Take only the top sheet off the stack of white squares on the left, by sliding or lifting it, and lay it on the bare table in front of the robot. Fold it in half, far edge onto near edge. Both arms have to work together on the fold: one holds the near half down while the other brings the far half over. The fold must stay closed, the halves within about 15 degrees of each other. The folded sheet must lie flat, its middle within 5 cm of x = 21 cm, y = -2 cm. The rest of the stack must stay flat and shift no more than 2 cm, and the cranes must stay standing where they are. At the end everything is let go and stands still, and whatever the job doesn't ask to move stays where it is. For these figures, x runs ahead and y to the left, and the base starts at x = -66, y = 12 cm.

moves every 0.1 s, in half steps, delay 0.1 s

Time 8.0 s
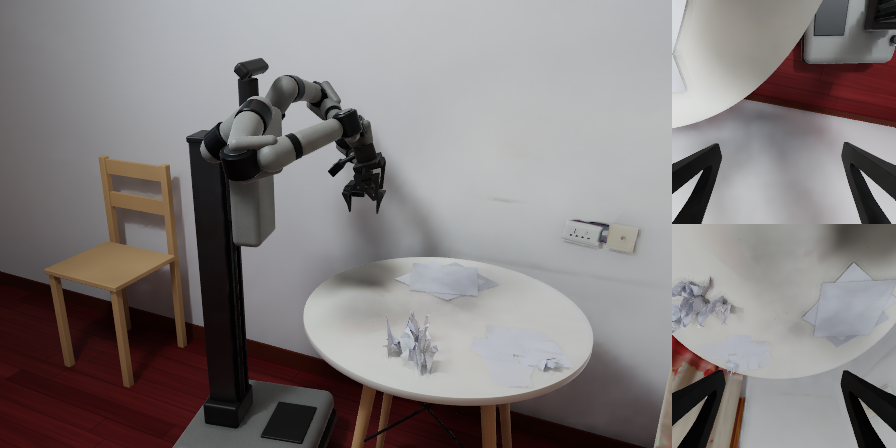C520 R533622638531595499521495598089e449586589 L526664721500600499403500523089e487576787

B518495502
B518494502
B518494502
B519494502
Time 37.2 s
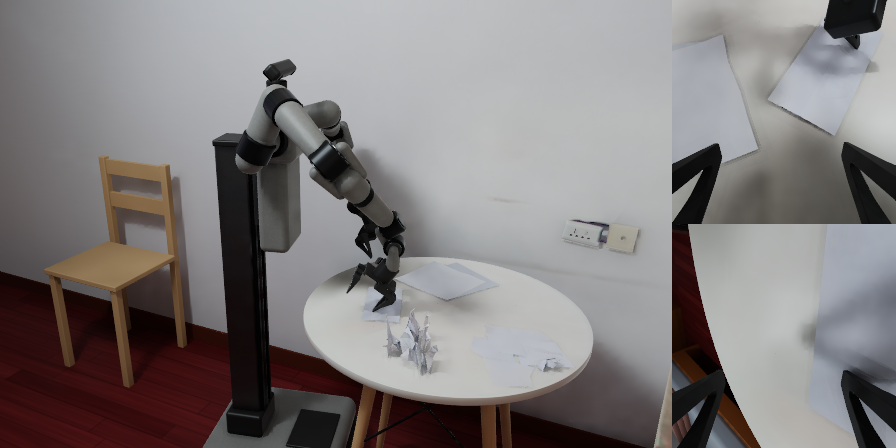C520 R520700631443582508581557489089e499589600 L541686683530566431408501461089e498607782

R497504496
R497504496
R497492496
R497480496
R496452499498500490500
R494430493496502480500
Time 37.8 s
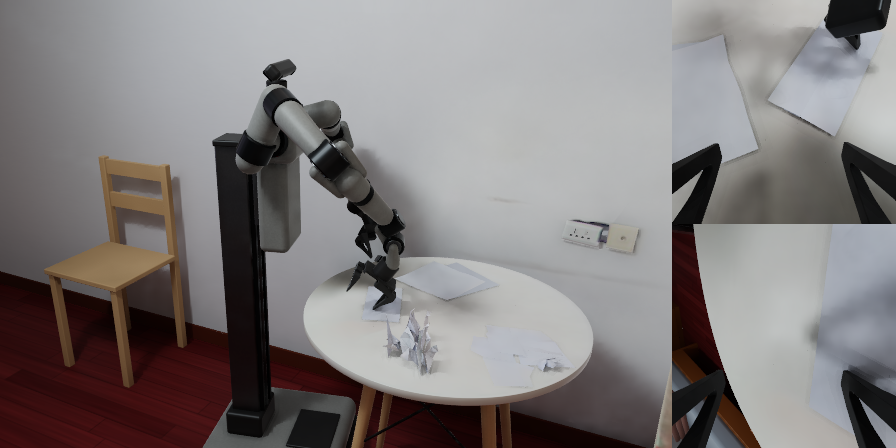C520 R520696633445583507583555491089e497585599 L541686683530566431408500461089e498607782

R495422487495502475500
R497422484492504473500
R493440487494504479500
R496458489496502482500
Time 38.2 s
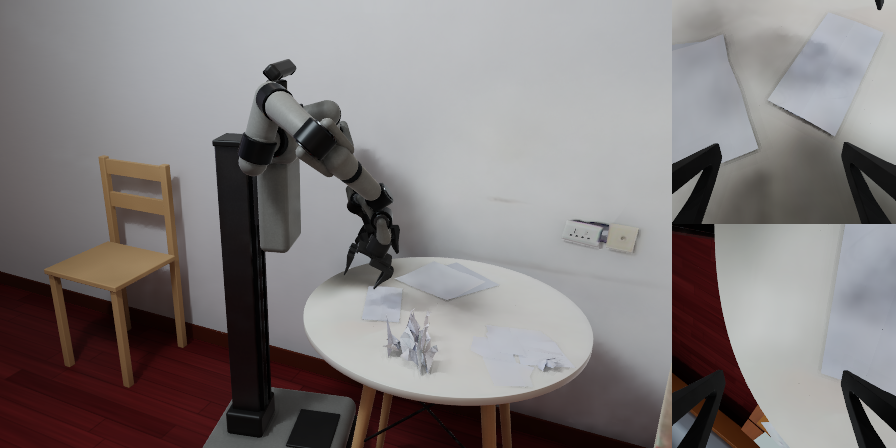C520 R519681633461592505592539490089e490573595 L541686683530566431408500461089e498607782

R496480491496502493500
R492496491
R497500495
R497500495
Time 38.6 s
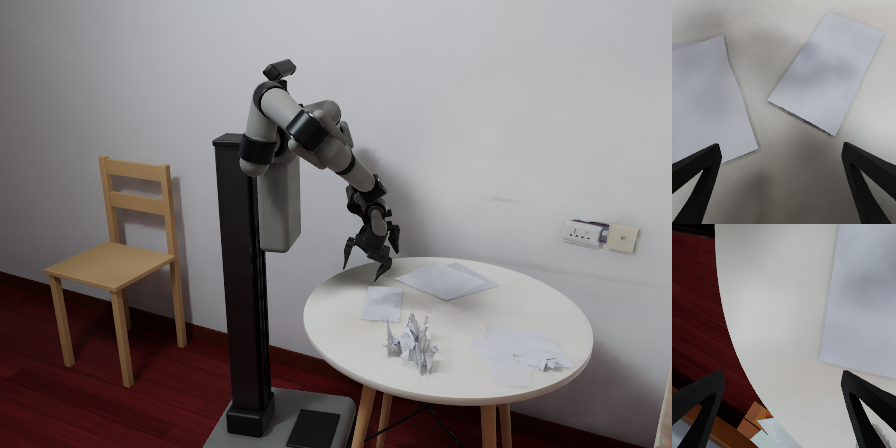C520 R519679631465594505593535489089e487570594 L541686683530566431408500461089e498607782

R495500495
R495500495
R497500496
hold
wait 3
